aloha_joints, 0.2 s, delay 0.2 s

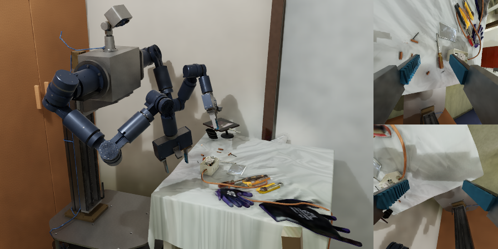R joints 147 -85 48 87 55 -109 -84, 418 -216 112, 2 29 -96, -63 -74 -24, 92. L joints -114 -106 123 -116 -6 113 -48, 475 185 157, 38 -37 -85, 6 -90 42, 50. Camera 994 -1677 871, -32 88 -34, 94 34 0
[-1.987, -1.844, 2.139, -2.032, -0.099, 1.969, -0.841, 0.55, 2.558, -1.492, 0.831, 1.511, 0.967, -1.901, -1.458, 1.00]

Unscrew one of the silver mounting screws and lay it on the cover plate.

[-2.004, -1.818, 2.153, -1.964, -0.184, 1.890, -0.706, 0.44, 2.567, -1.529, 0.861, 1.429, 0.973, -1.851, -1.411, 0.99]
